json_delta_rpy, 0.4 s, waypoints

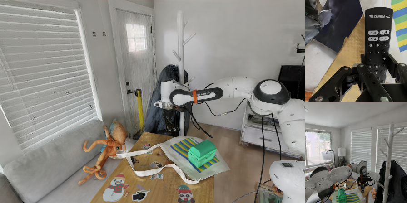R 633 -189 79, 0 3 -100, -68 73 2, 38. Camera 262 575 629, 50 -79 -37, -86 -51 -6

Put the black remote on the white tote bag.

{"arm": {"position": {"x": -87.2, "y": 16.4, "z": -5.3}, "rotation": {"roll": -1.3, "pitch": -0.2, "yaw": 11.7}, "grip": 0.01}}
